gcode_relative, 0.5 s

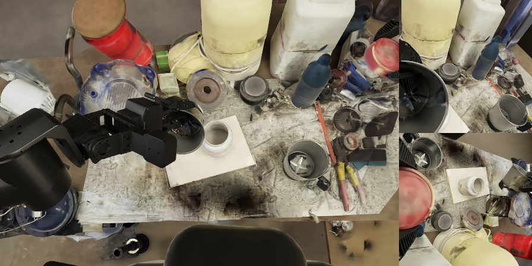R 446 -317 339, -4 68 -73, 100 7 1, 75. L 383 72 278, 45 -61 -65, -74 16 -66, 11. Camera 145 6 868, 29 6 -95, -1 -100 -7

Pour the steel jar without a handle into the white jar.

T1 G91 G1 X0.0 Y0.0 Z0.0 A0.0 B0.0 C0.0 S33.4
T2 G91 G1 X50.3 Y-42.2 Z-34.2 A8.3 B-10.0 C1.2 S0.0
